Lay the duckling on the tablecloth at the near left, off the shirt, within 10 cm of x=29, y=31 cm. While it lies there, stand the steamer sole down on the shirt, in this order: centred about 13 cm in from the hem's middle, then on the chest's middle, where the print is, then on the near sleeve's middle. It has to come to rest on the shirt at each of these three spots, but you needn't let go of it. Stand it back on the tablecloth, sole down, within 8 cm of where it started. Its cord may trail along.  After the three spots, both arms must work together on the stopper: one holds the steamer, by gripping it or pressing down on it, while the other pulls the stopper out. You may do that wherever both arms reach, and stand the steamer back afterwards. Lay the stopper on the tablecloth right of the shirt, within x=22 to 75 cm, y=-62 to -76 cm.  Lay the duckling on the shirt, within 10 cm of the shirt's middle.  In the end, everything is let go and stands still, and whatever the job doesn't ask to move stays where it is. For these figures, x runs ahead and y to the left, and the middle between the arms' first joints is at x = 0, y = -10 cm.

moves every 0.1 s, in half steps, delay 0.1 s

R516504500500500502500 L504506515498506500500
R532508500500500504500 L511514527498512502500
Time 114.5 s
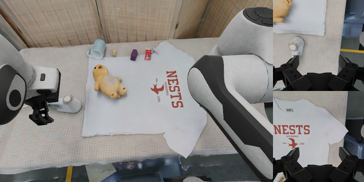C562 R561634318499600502507502400085e570551198 L432635305499600500512500401085e445550188

R561514499499498508500 L520526553496522502500
R587522498499496510500 L528540574492530503500
R591524499497496510500 L527544578490530503500
R597530497497496510500 L526550586485534504500
R597534499497496508500 L526552590485536504500
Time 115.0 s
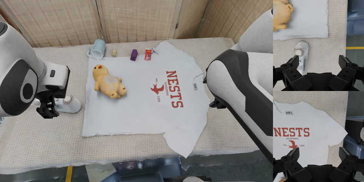C562 R570634318492600502507502400085e571551198 L436638313498600500500500400085e444547196

R597538499495494507500 L523550591487536507500
R600540502495494507500 L523550593487536507500
R604540504495494507500 L523550595487538507500
R606538506495494507500 L521550593487538507500
R610534507493494507500 L521550595489538507500
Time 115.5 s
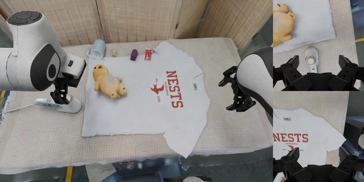C562 R586639317484599502509503400085e573550201 L442645327496600495479494402085e443543216

R612534507493494507500 L523552595489538509500
R610532509493494507500 L523550593489538509500
R612534507491494507500 L525552596489538507500
R610534507491496507500 L525552598489538507500
R604532506491496507500 L523552595489536507500
